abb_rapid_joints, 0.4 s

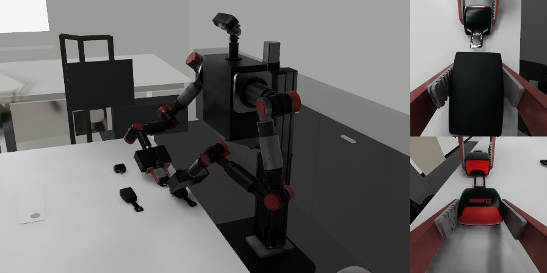R joints 129 -75 -130 -72 87 78 -73, 354 -27 20, -17 81 -57, 98 20 0, 50. L joints -85 -74 145 -130 -19 71 17, 326 84 21, 17 -69 -71, -97 -24 0, 50. Torso joints 491. Base. Camera 830 1665 855, -35 -87 -34, -93 37 0
T_ROB_R: MoveAbsJ [129.2,-75.3,-130.2,-72.0,86.7,77.6,-73.4], vmax, fine, tool0;
T_ROB_R: g_MoveTo 50.5;
T_ROB_L: MoveAbsJ [-85.3,-73.5,145.2,-130.2,-18.8,70.5,16.6], vmax, fine, tool0;
T_ROB_L: g_MoveTo 49.8;
Set_torso [490.9];
Set_base [0.0,0.0,0.0];

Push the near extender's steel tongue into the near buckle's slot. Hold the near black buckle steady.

T_ROB_R: MoveAbsJ [128.6,-76.0,-130.4,-72.9,85.7,76.9,-72.1], vmax, fine, tool0;
T_ROB_R: g_MoveTo 9.5;
T_ROB_L: MoveAbsJ [-85.3,-73.5,145.2,-130.1,-18.8,70.5,16.7], vmax, fine, tool0;
T_ROB_L: g_MoveTo 7.9;
